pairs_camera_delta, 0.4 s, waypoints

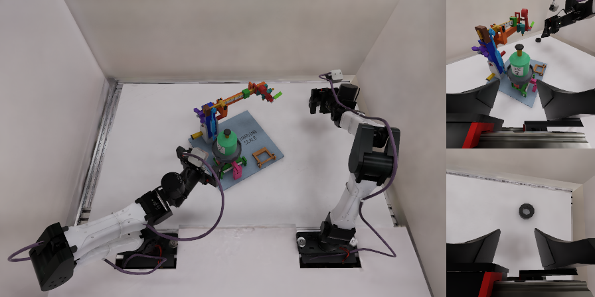R 405 -193 1092, -11 -50 86, 99 -15 4, 81. L -43 30 854, 54 -71 46, 84 46 -27, 91. Camera 950, -1 -50 -87

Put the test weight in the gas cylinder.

R: position x=+23 y=-4 z=+38 rotation rx=-0.3 ry=-0.3 rz=+2.7 grip=+1 | L: position x=+0 y=+0 z=+0 rotation rx=-0.6 ry=-0.2 rz=-0.3 grip=+1
